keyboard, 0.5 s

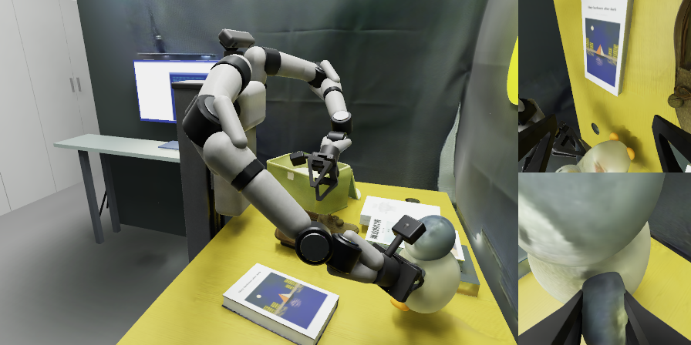R 306 420 538, 79 48 39, 44 0 -90, 30. L 159 353 822, -36 67 -65, 33 75 58, 80. Base. Camera 567, 0 34 94, 100 0 0

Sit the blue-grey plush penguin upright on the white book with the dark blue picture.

R> a52 r3 w13 i1 q1 x30
